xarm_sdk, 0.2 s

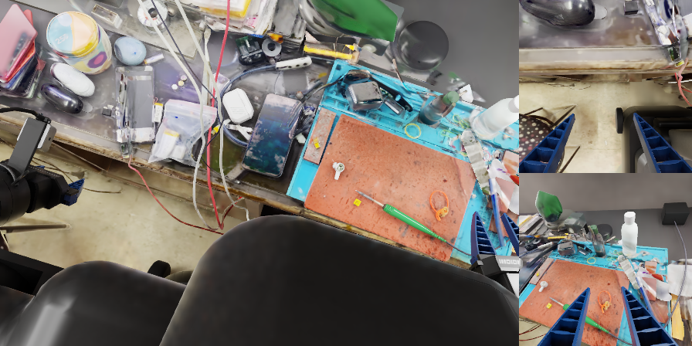R 271 -285 170, 80 29 -53, 26 -96 -14, 40. L 149 406 12, 37 0 -93, 0 -100 0, 75. Camera 130 21 834, 16 5 -99, 30 -95 0
right.set_servo_cartesian([271.5, -284.6, 169.7, -165.7, -56.7, 3.0])
right.set_gripper_position(334)
left.set_servo_cartesian([149.0, 405.7, 11.8, -180.0, -21.9, 0.1])
left.set_gripper_position(632)

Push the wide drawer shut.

finish()
